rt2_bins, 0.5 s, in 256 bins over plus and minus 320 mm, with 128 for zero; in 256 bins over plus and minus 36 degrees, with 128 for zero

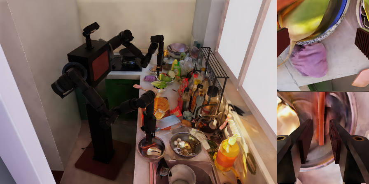R 527 -349 69, 1 -1 -100, -71 70 -1, 24. L 371 468 106, 0 1 -100, 1 -100 -1, 86. Camera 781 -1239 1084, -28 77 -56, 94 35 0

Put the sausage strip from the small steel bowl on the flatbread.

0 128 128 123 128 128 128 183 128 128 128 128 128 128 0
